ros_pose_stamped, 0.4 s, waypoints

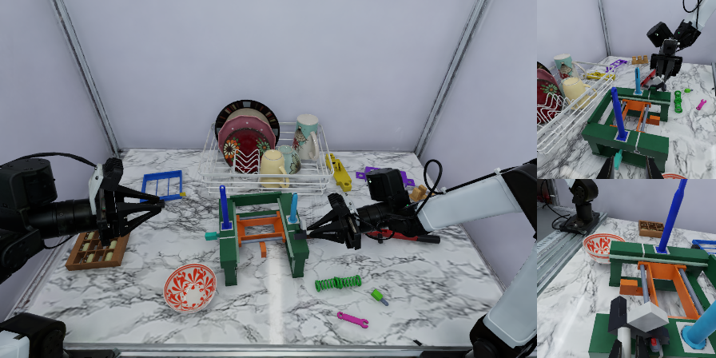R 242 -103 136, -12 96 -25, 98 15 10, 9. L 202 221 259, 43 -88 -19, -90 -42 -7, 24. Camera -186 11 652, 77 -1 -64, 0 -100 2
right_pose: {position: {x: 0.2419, y: -0.1034, z: 0.1357}, orientation: {x: -0.492, y: -0.617, z: -0.429, w: 0.439}}
right_gripper: {position: 0.0087}
left_pose: {position: {x: 0.2016, y: 0.2211, z: 0.2585}, orientation: {x: 0.639, y: -0.433, z: 0.549, w: 0.319}}
left_gripper: {position: 0.0239}

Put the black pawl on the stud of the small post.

right_pose: {position: {x: 0.2385, y: -0.1047, z: 0.1284}, orientation: {x: -0.411, y: -0.671, z: -0.517, w: 0.337}}
right_gripper: {position: 0.0000}
left_pose: {position: {x: 0.2011, y: 0.2206, z: 0.2589}, orientation: {x: 0.639, y: -0.434, z: 0.547, w: 0.324}}
left_gripper: {position: 0.0244}
